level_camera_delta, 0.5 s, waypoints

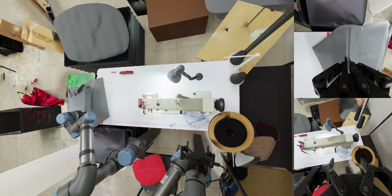R 25 761 -223, 7 88 47, 99 0 -16, 87. L -874 1057 -125, -18 98 1, -98 -18 1, 5. Camera 1175, -29 96 1, 96 29 0

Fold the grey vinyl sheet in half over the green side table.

R500500500500500500501 L519518499500500502496
